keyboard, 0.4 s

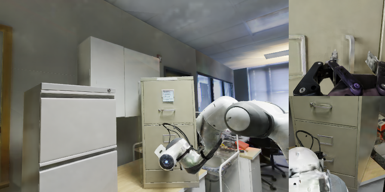R 168 354 1031, 21 26 94, 0 97 -26, 61. Camera 572, 0 -7 100, 100 3 0

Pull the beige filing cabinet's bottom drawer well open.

> x59
